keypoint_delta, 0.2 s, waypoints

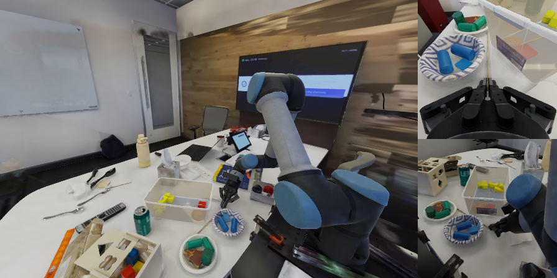R 99 620 663, -44 66 -60, -77 6 63, 3. Camera 645, 1 34 94, 100 -3 0

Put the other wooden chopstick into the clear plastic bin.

R507497507496502506503501500
